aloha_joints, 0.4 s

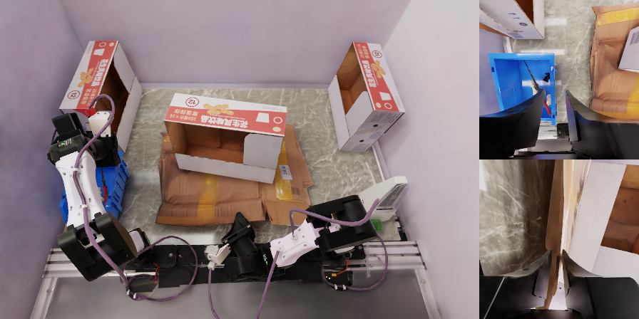R joints 102 104 35 15 65 -42, 98 7 63, 84 44 -32, 27 18 95, 22. L joints 26 70 63 -52 17 24, 267 396 182, 58 -4 -81, -5 -100 1, 40. Camera -191 45 943, 50 -6 -86, -5 -100 4
[0.450, 1.216, 1.097, -0.907, 0.299, 0.413, 0.48, 1.779, 1.809, 0.619, 0.264, 1.139, -0.740, 0.27]

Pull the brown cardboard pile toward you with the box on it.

[0.450, 1.216, 1.097, -0.907, 0.299, 0.413, 0.49, 1.830, 1.815, 0.675, 0.098, 1.164, -0.603, 0.00]
